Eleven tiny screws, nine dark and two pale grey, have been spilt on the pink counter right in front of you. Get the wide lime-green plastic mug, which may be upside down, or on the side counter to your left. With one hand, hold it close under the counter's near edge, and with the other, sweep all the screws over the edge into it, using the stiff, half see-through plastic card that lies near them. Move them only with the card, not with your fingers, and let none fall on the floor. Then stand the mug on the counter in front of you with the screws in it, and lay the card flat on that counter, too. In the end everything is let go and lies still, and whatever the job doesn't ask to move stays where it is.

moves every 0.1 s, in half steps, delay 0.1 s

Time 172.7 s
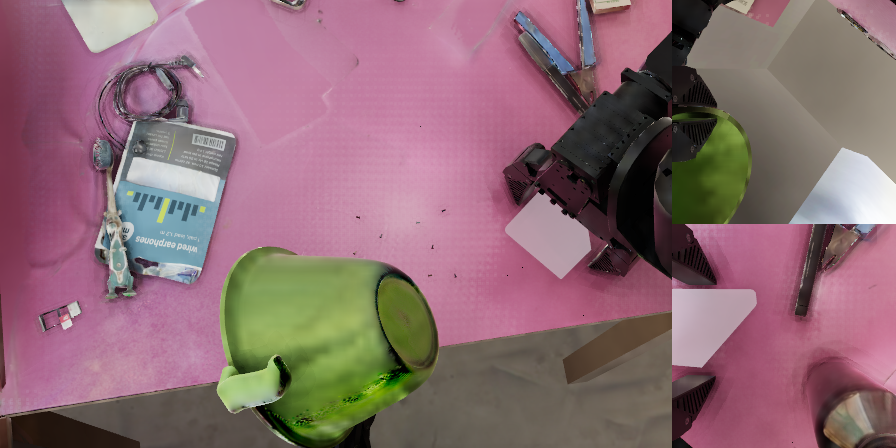C576 R550760314500600499573500432084e618665279 L501717286513458590430432478011e449712163

hold
hold
R499498502500500500484
R499496502500500500484
R500496500500500500487
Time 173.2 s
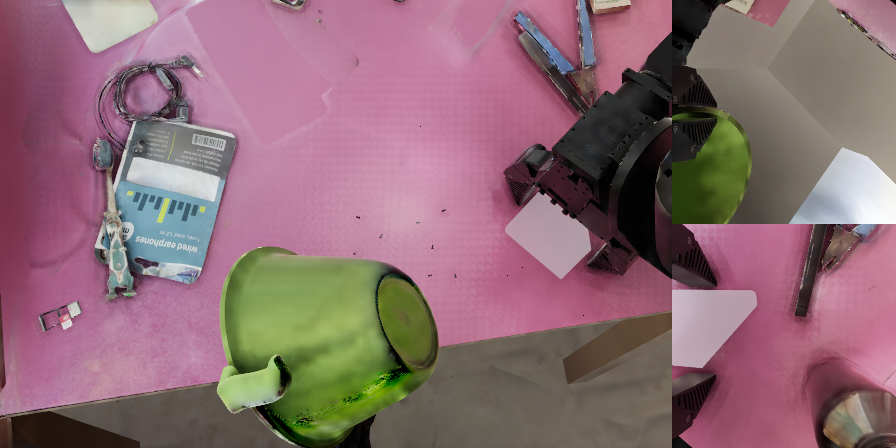C576 R549759315499600500573501432075e618664279 L501717286513458590430432478011e449712163

R503498497498500499494
R503500497498500499488
R501500496498500499488
R503500497498502499489
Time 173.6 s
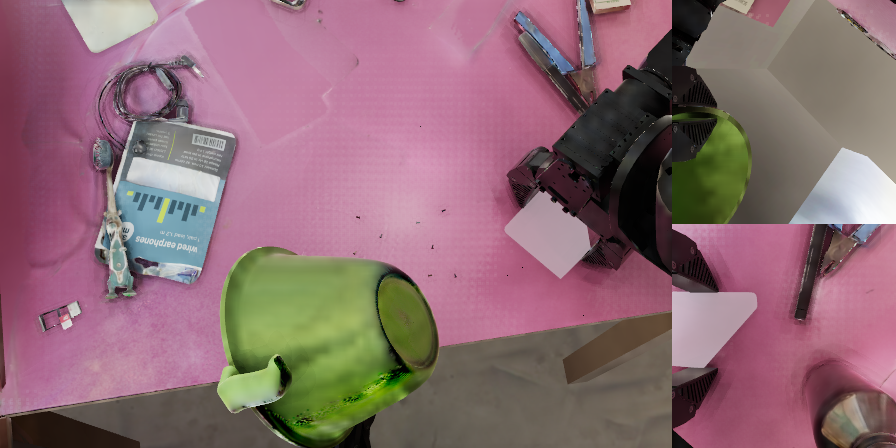C576 R549758314499600500574501432071e618664279 L501717286513458590430432478011e449712163

R503500497498502499489
R503502497498500499489
R501494496
R501486498
R499478502
R499474504
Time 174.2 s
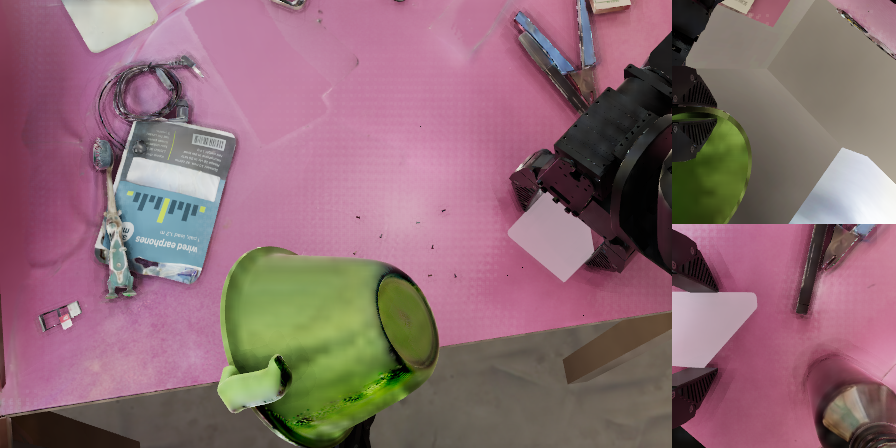C576 R550757313500600499573499432071e619664279 L501717286513458590430432478011e449712163

R497482503
R496490505
R497494503
R497496503
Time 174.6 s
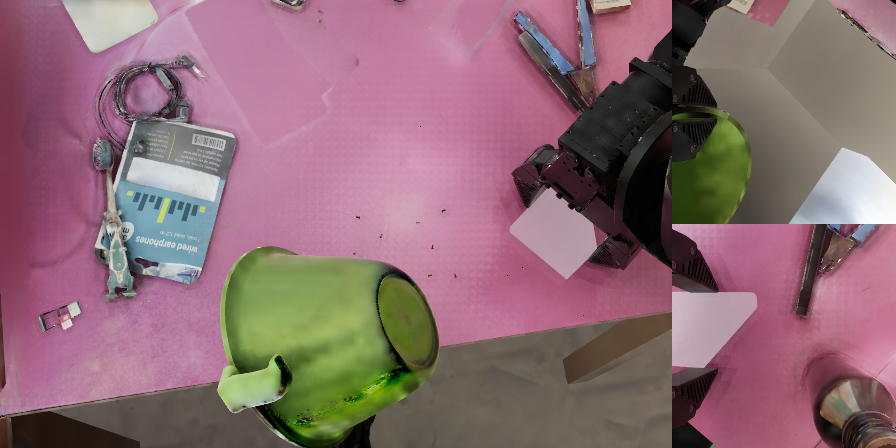C576 R550754314500600499573499432071e619663279 L501717286513458590430432478011e449712163

R499496504
R499496504
R499496502
R499498502
Re499510497
Re499510497
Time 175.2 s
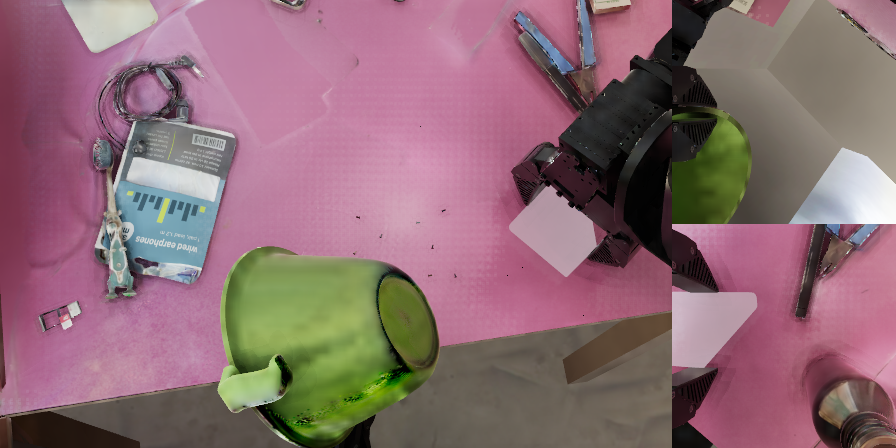C576 R550754314500600499573500432071e619663279 L501717286513458590430432478011e449712163

hold
hold
hold
L504500499499502502490e498500499
L516502497499506508490e496498499
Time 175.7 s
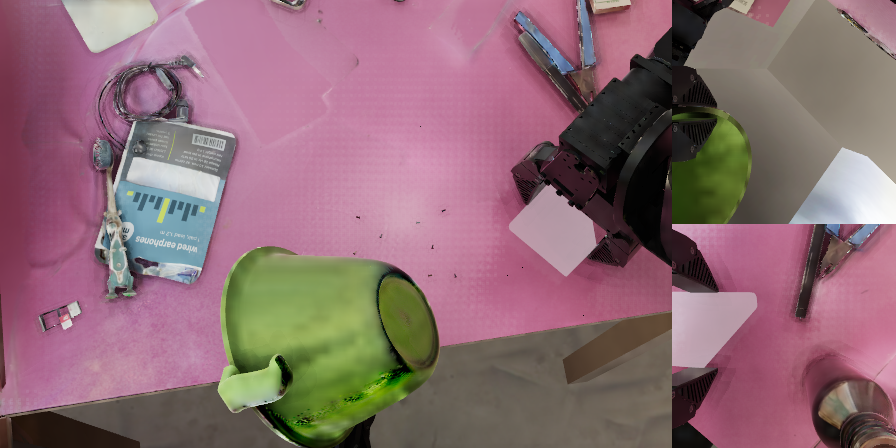C576 R550754314500600499573500432071e619663278 L501717286513458590430432479011e449712163

L532502492501510515490e494498498
L545508488499514521490e493496495
L559514485498518529490e491496495
L568520477498522535490e487494493
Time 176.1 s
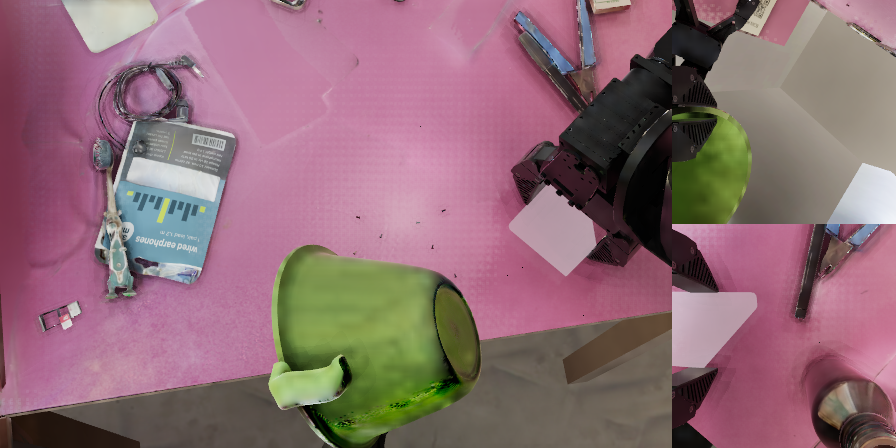C576 R550754314500600499573500432071e619664278 L510718284530462587440421485011e448711163

L573530473498524540490e486494493
L573540467496524545490e486492493
L571552462497524550490e484492492
L564562457498524554490e481492493
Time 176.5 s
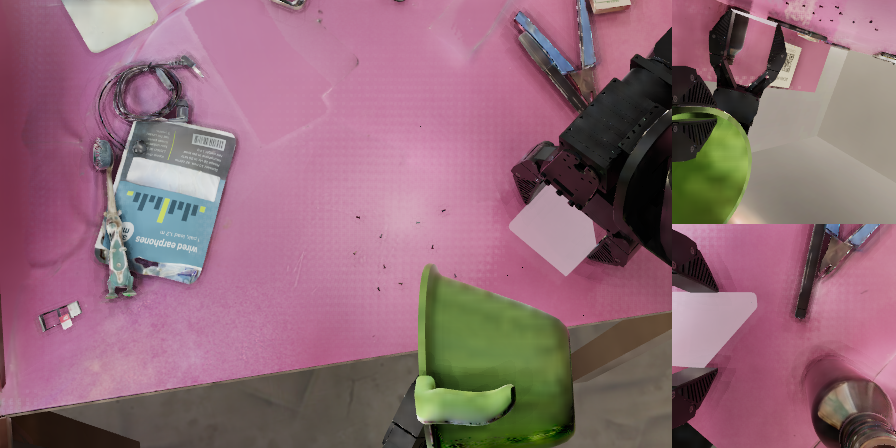C576 R550754314500600499573500432071e619664278 L526727277556478580469405495010e445710162

L554574456498522559491e481490493
L540582455499520561491e482490491
L523588459499516563491e481490493
L505588463500512566491e479490493
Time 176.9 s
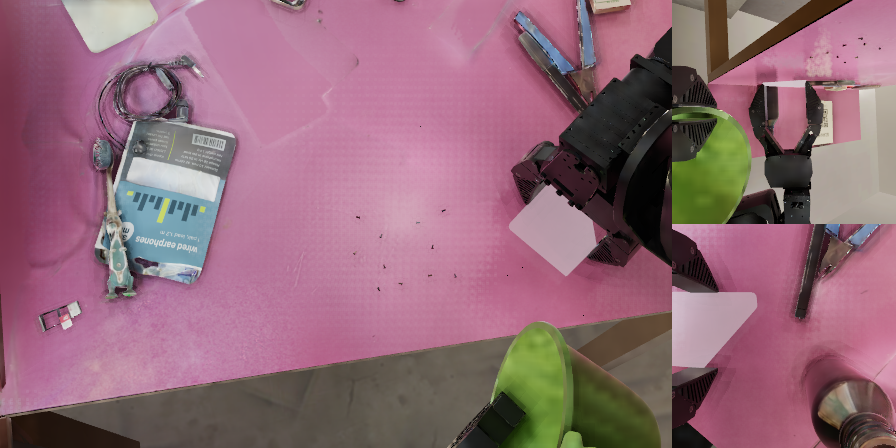C576 R550754314500600499573500432071e619664278 L535745269570510570516401497010e441708160

L488584468502510565491e479488493
L473578475505506563491e481488493
L457570483507504562491e481490493
L447556487511502559491e481488493
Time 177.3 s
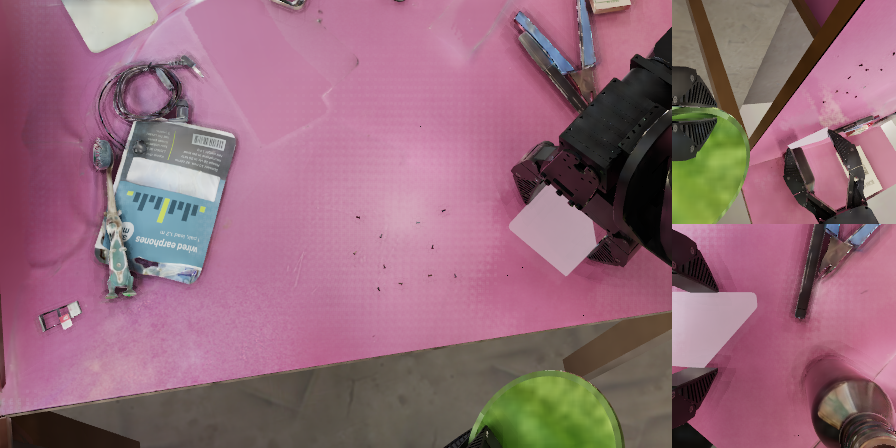C576 R550754314500600499573500432071e619664278 L529763264561540568561421492010e437706159

L440546496512498555491e482490496
L435532502513496552491e484490496
L439518504513494547491e484490496
L442508507513494541492e486492497
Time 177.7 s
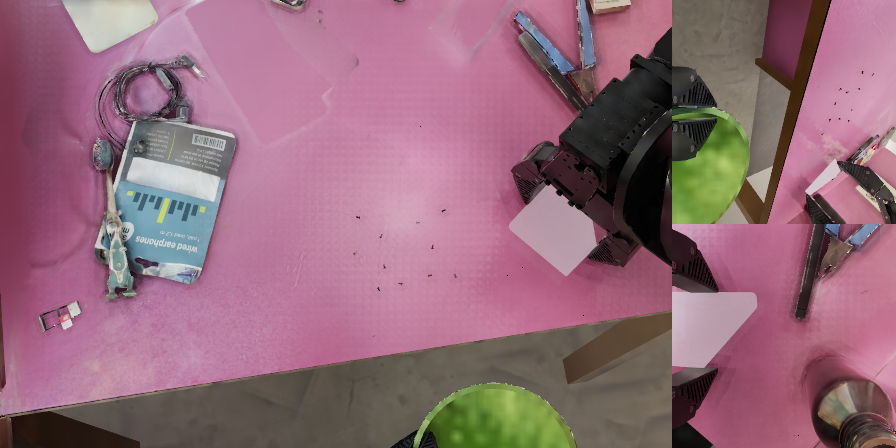C576 R550754314500600499573500432071e619664278 L515771265539554574588454488010e433704159

L449498507515496535492e489492496
L453494507513494530492e489492496
L462492505511494523492e491494497
L478490503507498515492e494496498
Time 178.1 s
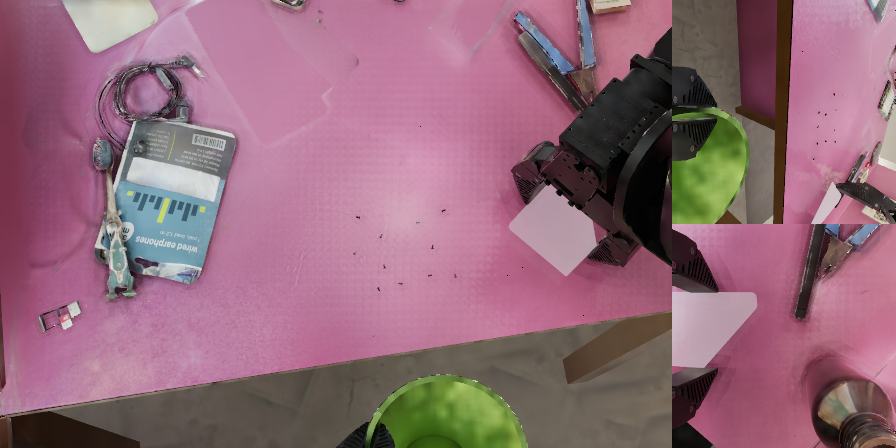C576 R550754314500600499573500432071e619664278 L505770267524554581596476488009e431703158

L487494500504498508492e497496497
L494496500e499498497
hold
hold
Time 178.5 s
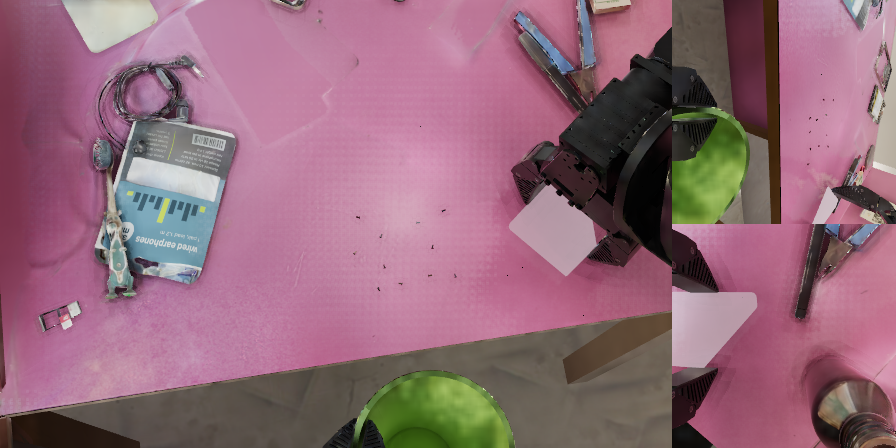C576 R550754314500600499573500432071e619664279 L503769267521553582597480488009e430703158

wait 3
R485500505504494499490e491502507
R446500525513474500490e465502526
R396498541523450500490e434498549
R358492553535432498490e406490560
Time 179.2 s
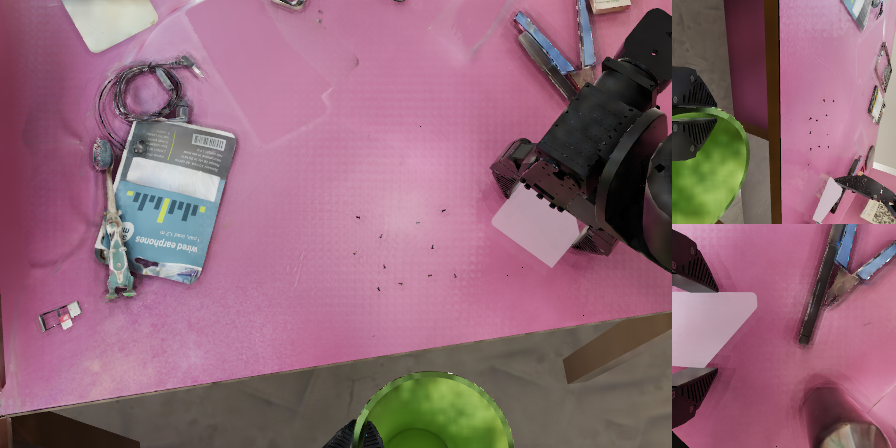C576 R539754319499600509585505447071e611663283 L503769267521553582597480488009e430703158

R341486547541420493490e389480562
R344482538543416488490e382470556
R363480527540424484490e389464543
R395484520531438485490e409466529
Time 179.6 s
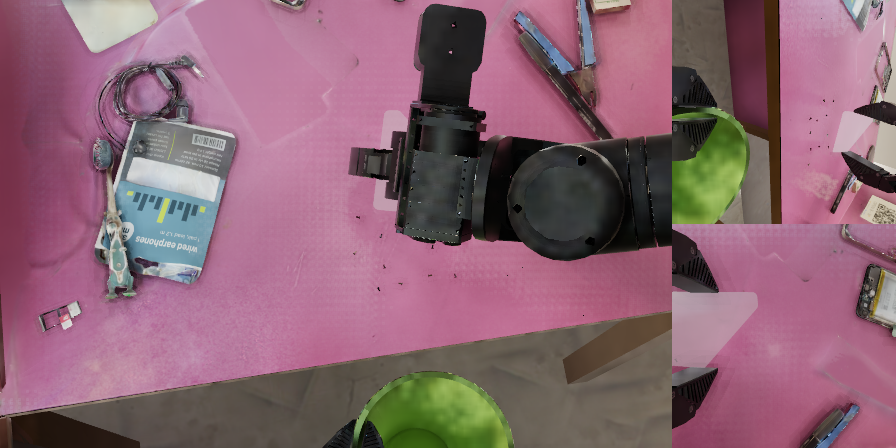C576 R508751328493593536600506504071e592659293 L503769267521553582597480488009e430703158

R438490512520462490490e443476516
R478494507508486494490e476490506
R494500500
hold
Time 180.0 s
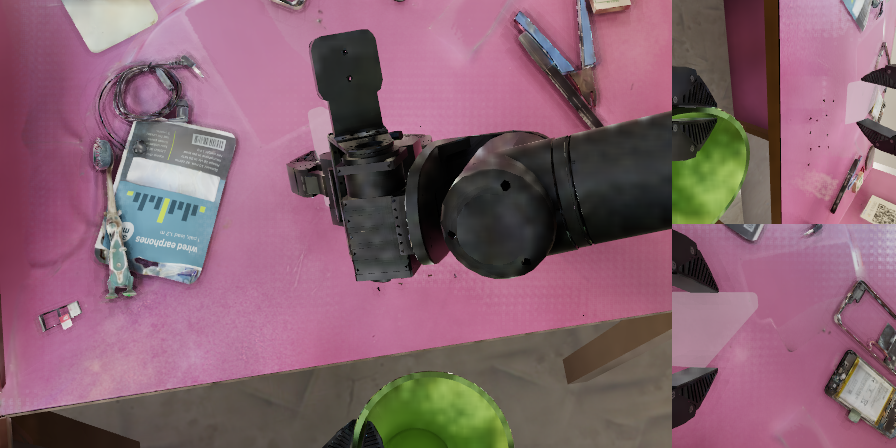C576 R501749330491590543598500521071e583656296 L503769267521553582597480488009e430702158

hold
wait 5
L501500503501502498492
L501500504499502496492
R500502500 L497500508498502495492
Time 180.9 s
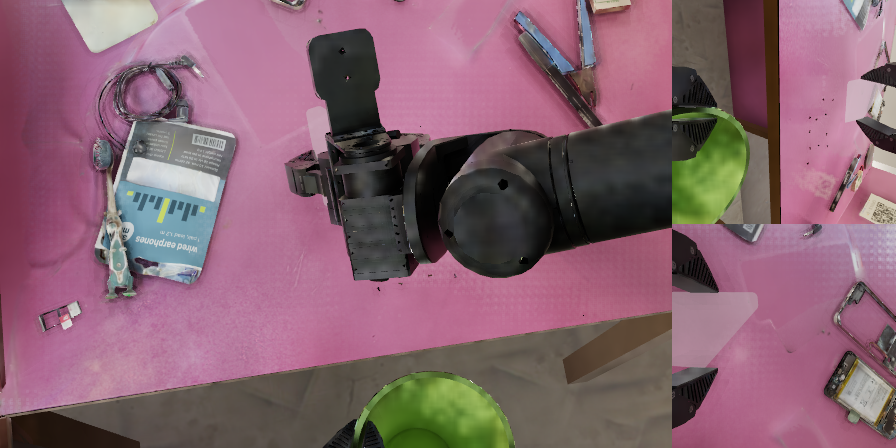C576 R500749329491590542598500521071e583656296 L503769267522553582597478488009e430702158

L499498510
L500492513501504496492
R500502500 L502492511500504494492
R499502502 L500494511500502494492
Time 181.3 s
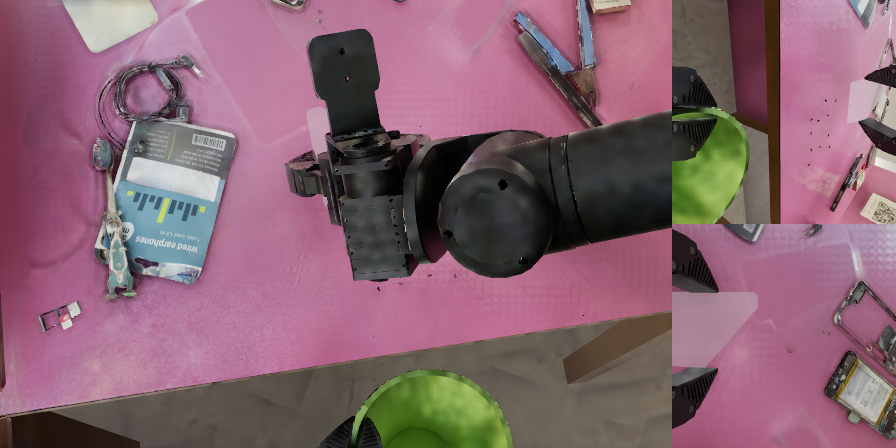C576 R500749329491590542598500521071e583656296 L503769268525554581596476486009e429702159

R499502502 L502492511
R500502500 L500494511501502496492
R500504500 L500494511499502496492
L500494513499502496492
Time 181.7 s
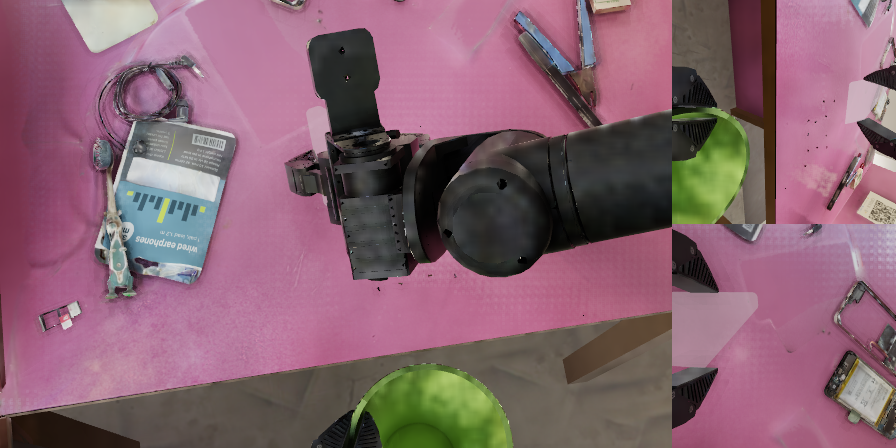C576 R500750329491590542598500521071e583656296 L502769269527554580595473485009e428703160

L502492513
L500492511501502496492
R499502502 L503492510
L500494511
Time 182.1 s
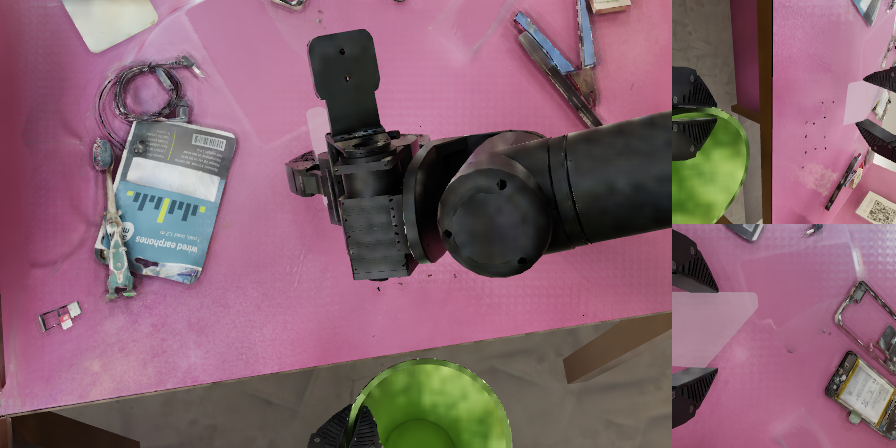C576 R500750330491590542598500521071e583656296 L502769271529553580595472485009e427703161

R500502500 L502494511
R500502500 L502494511
L502494511
R500502500 L503494510
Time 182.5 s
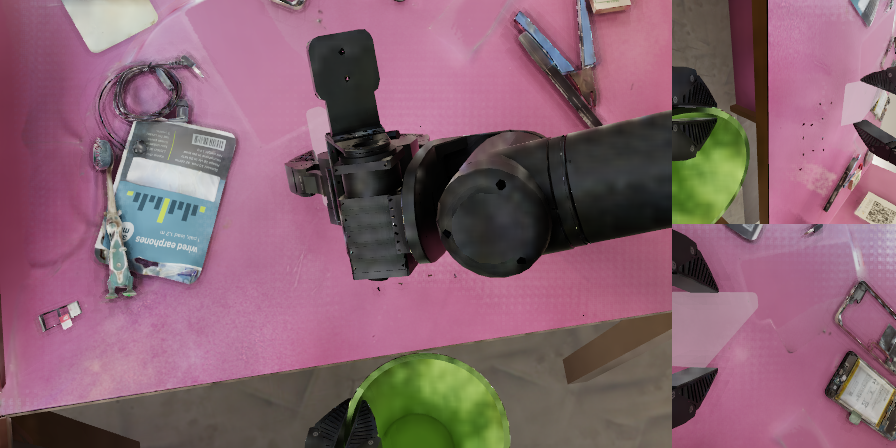C576 R500750330491590542598500521071e582656296 L502769272529553580595472484009e427703162

R500502500 L502494511
R500502500 L502494511
R499502502 L500494511
L502494511
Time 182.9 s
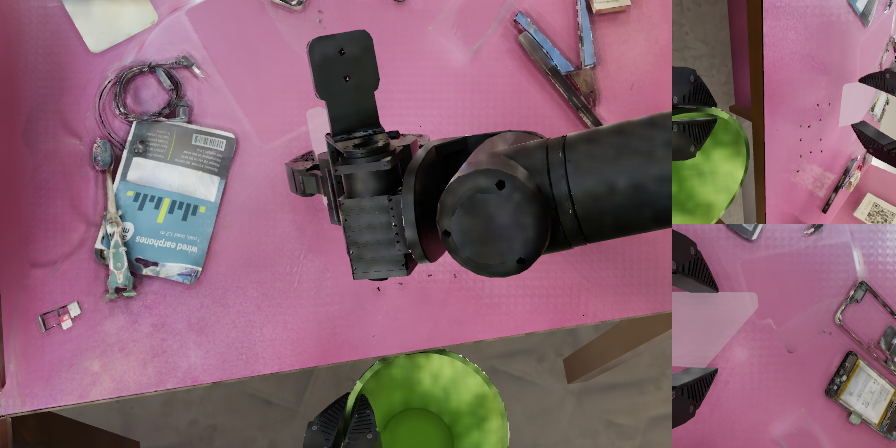C576 R500751330491590542598500521071e582657296 L502769273529553580595472484009e427704162

R502502501 L502494511
R500502500 L503494510
R500502500 L503494510
R499502502 L502494511
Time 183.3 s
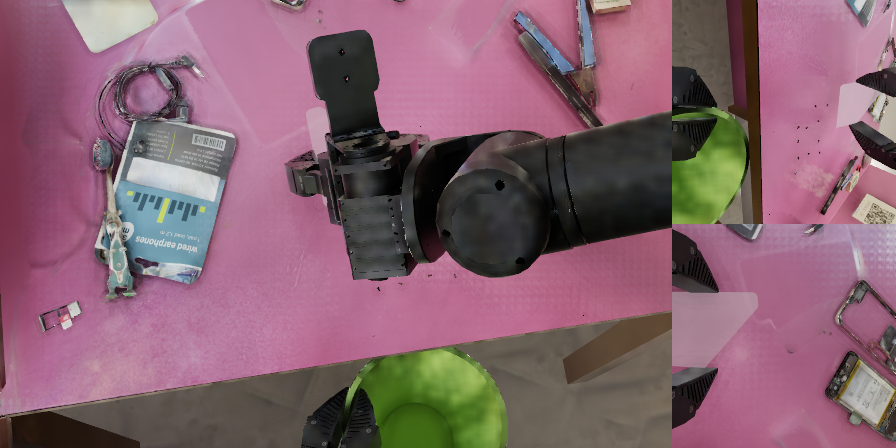C576 R500751330491590542598500521071e582657296 L502769274529553580595472484009e427704163

R499502502 L502494513
R500504500 L502494511
L502494511
L501494509
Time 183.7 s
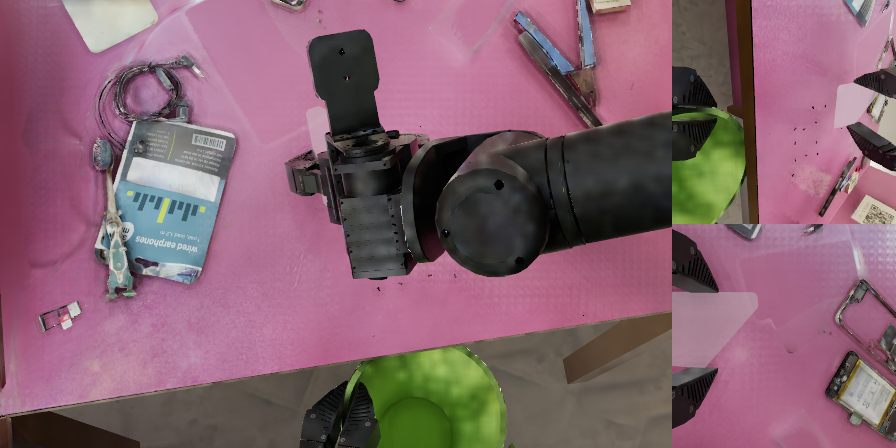C576 R500751330491590542598500521071e582657296 L501769276529553580595471484009e427705164

L501494509
R499502502 L503494510
L502494511
L502494513
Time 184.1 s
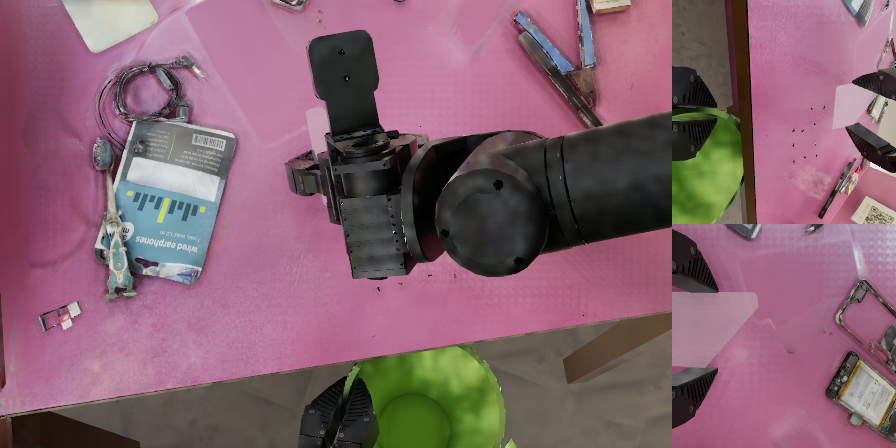C576 R500752330491590542598500521071e582657296 L501769277529553580595472484009e427705164

R500502500 L502494511
L503494510
L503496510
R499502502 L502496511
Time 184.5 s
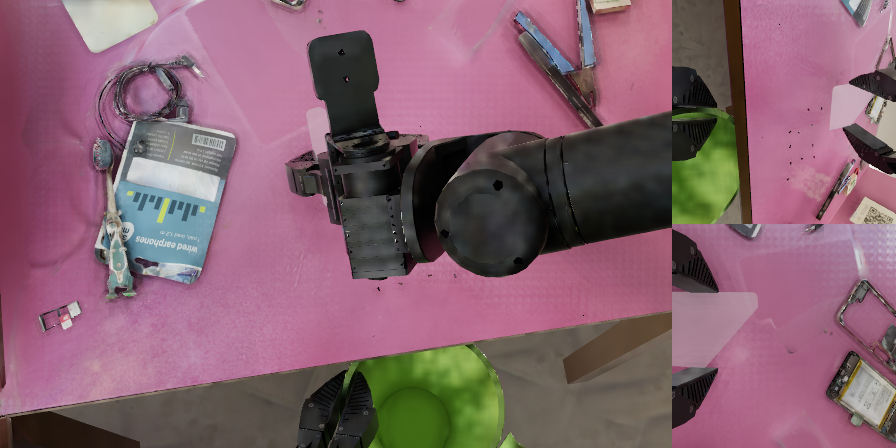C576 R500752330491590542598500521071e582657296 L501769279529553580595471484009e428706165

L500496511
R500502500 L500496511
R500502500 L500496511
L501496509
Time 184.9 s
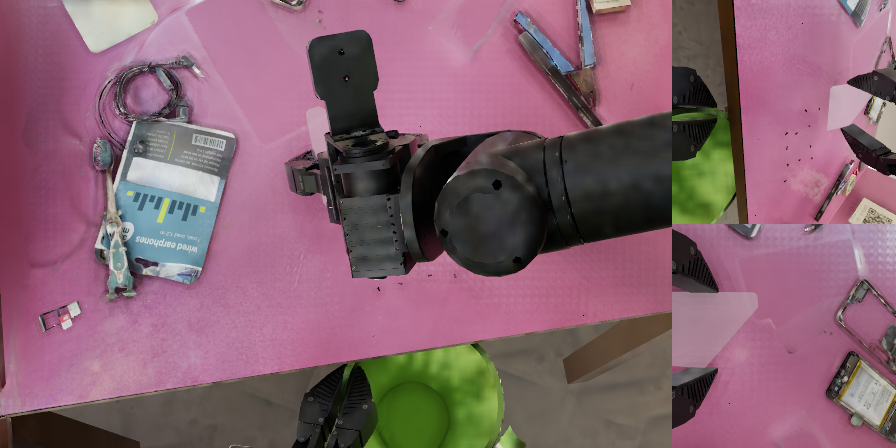C576 R500752330491590542598500521071e582657296 L501769280529553580595471484009e428707166

R500504500 L501496509
R500506500 L500496511
R500506500 L500496511
R500504500 L501496509
